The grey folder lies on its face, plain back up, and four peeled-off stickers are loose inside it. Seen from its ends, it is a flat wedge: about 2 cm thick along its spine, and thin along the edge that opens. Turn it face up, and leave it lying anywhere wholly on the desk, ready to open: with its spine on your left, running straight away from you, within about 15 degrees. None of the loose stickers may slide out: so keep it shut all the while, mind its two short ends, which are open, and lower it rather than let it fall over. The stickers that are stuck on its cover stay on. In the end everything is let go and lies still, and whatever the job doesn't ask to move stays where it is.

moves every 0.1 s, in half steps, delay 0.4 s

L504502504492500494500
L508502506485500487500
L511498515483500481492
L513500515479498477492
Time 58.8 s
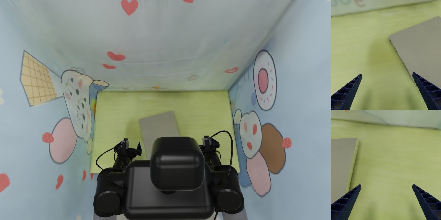C570 R558783309485558580598498520104e580720192 L447785303508560580599503488104e436722187

L511500517477498477485
L511500517479500475488
L511504515481500475481e441518553
L507510512479498475486
L509510511479500473480
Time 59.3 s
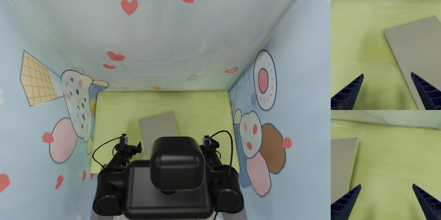C570 R558783309485558580598498520104e580720192 L451787305522572566597479491089e427727196

L509510511481500473486
L507514510481500473482
L508514508481500473488
L508516508483500473487
L510518507484500471492
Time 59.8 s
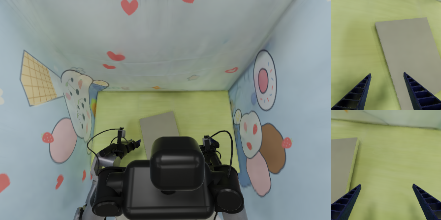C570 R558783309485558580598498520104e580720192 L455789307541575552588453498058e415731208

L508520504484500469495
L508520504486502469500
L506520502487502473500
L506518502489502477500
L506516500491502479500
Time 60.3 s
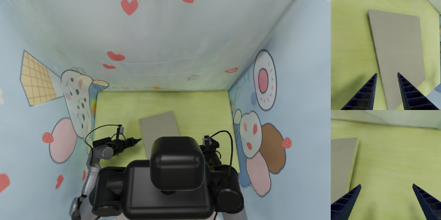C570 R558783309485558580598498520104e580720192 L459792309560568542573432505042e411733217

L506512500493502484500
L506510500493502488500
L506510500495502488500
L506510500495502486500
L506510498495502486500
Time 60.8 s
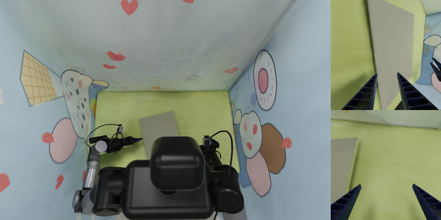C570 R558783309485558580598498520104e580720192 L461796309574557535558419510042e411736225

L504506500496502492500
hold
hold
hold
hold
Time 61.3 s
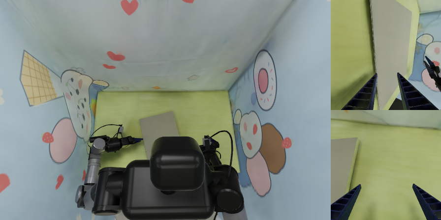C570 R558783309485558580598498520104e580720192 L462798309581551531549414513042e412738229

L502504500
L502508498
L502508498
L500510500
L500510500
L502510498
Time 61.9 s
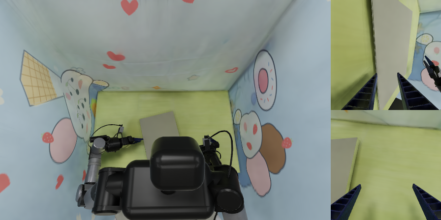C570 R558783309485558580598498520104e580720192 L462799308581550531549414513042e412738230

L502510500
L500512500
L498508502
L500508502
L500508502
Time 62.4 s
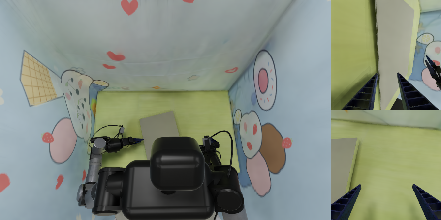C570 R558783309485558580598498520104e580720192 L462801308581550530549414513042e413739231

L500508500
L500508500
L500510500
L500508502
L500500500
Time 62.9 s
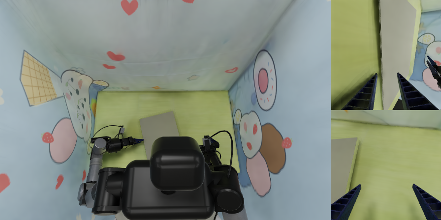C570 R558783309485558580598498520104e580720192 L462802308581550531549414513042e414739231

L500500500
hold
hold
hold
L508502502
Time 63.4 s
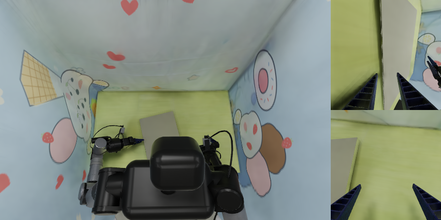C570 R558783309485558580598498520104e580720192 L463803309581550531549413512041e414740232

L518502503
L524500503
L520500503
L516502503
L510502503
L508502502
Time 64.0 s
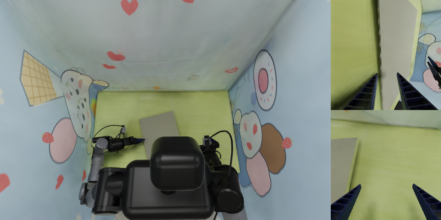C570 R558783309485558580598498520104e580720192 L466803309581550531549414513040e415740232

L510502503
L512502503
L512502503
L510502503
L506502500500500500460
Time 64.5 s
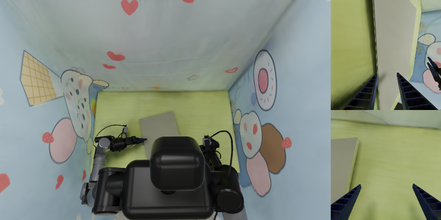C570 R558783309485558580598498520104e580720192 L468803310581550531549414513040e416741232

L504502500500500500460
L502500500500498500475
L502500500500498500492
L500500500500500500492
L500500500500500500492
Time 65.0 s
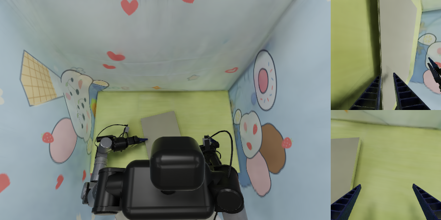C570 R558783309485558580598498520104e580720192 L470803310581550531549414513009e417741232

hold
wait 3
L502474500500500502492
L504446500500500504492
L510418505501502510492
L516404507499502516493
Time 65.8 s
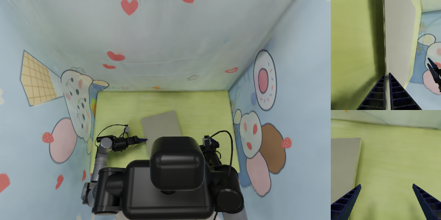C570 R558783309485558580598498520104e580720192 L470803310581550531549414513009e416741231

L526398507499502520493
L530400506499502524494
L538402508497504528494
L544406510496504530495
L546418510496506532495
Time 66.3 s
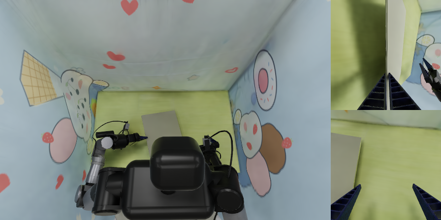C570 R558783309485558580598498520104e580720192 L473784311574560530558420517007e410737232

L544430510496506532496
L539438512496506532496
L535442512496506532496
L524464509499504518497e511458597
L510486505502504506497e492470534
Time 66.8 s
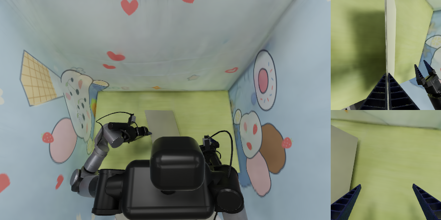C570 R558783309485558580598498520104e580720192 L482764313554581524578441522005e406732252

hold
hold
hold
hold
hold
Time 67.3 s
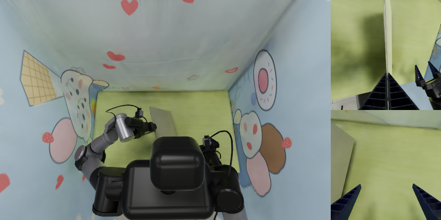C570 R558783309485558580598498520104e580720192 L486756315543588521586453521004e409727273

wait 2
L502484508497500510497
L501470516495502520497
L490460538495506528497e521420595
L473460551492506534497e519400593
L453468558496504534497
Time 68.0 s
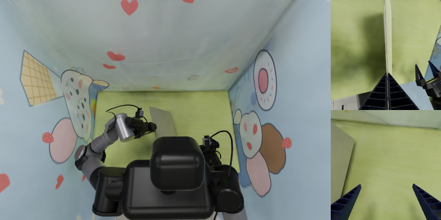C570 R558783309485558580598498520104e580720192 L486755315538591519588458522004e410721280

L449480549497504528497
L452488541495504524497
L448490539495504524497e493432522
L440492537497504524497e491434516
L436492539499504524497
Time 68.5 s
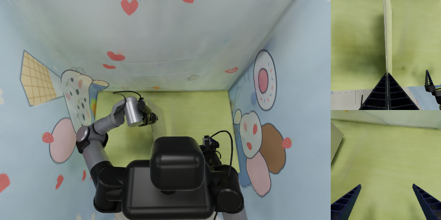C570 R558783309485558580598498520104e580720192 L478748325515598513597482519004e414706295

L465496522497502514497
L459500518497502514497
L441500519497506520497e490456499
L429498524497504524497e490452499
L459498516499502514497
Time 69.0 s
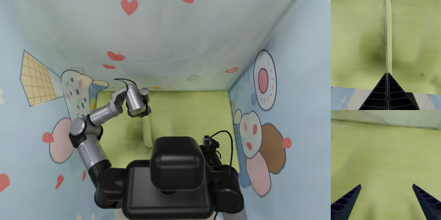C570 R558783309485558580598498520104e580720192 L464746334496599509599503515004e413691299

L456500508499502514497
L437500509499504520497
L425498510499504526497e492464496
L456498506499502516497e496462498
L456500502499504516497
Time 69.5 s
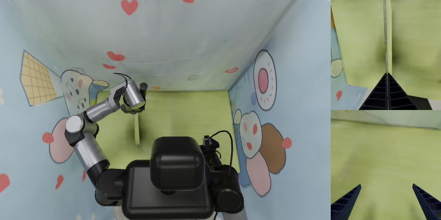C570 R558783309485558580598498520104e580720192 L452746338482598508598517512004e412684300

L438502499497506524497
L434504494497504526497
L438508491499504528497e502480500
L435512488498506536497e508476504
L454526490498506540497
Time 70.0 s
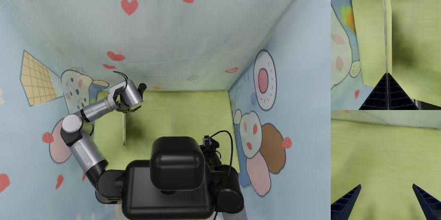C570 R558783309485558580598498520104e580720192 L436746338464593507593536508004e412679299

L476538491498506538497
L512544495499504528497
L536544500499500520497e580518536
L538534502499500514497
L532536504500500508497
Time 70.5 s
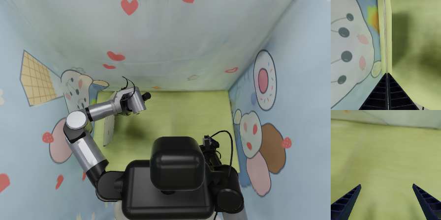C570 R558783309485558580598498520104e580720192 L424752336438578507579562503004e417678302

L538546504
L544558500e563520515
L524538497e546498510
L518534503
L526554503
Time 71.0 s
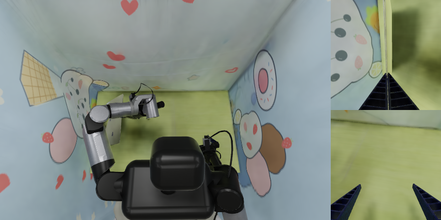C570 R558783309485558580598498520104e580720192 L434762336430571507572570503004e432683308

L534570498500500502497
L516544497
L512546497
L516560499e536538494
L522574495e545552488
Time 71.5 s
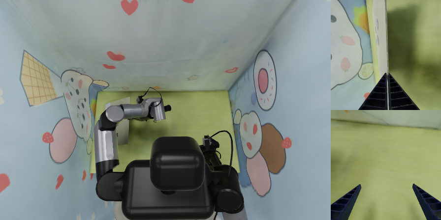C570 R558783309485558580598498520104e580720192 L442775337430571507571570504005e444689310

L510544497
L506546496
L508554498
L508558494
L504542496
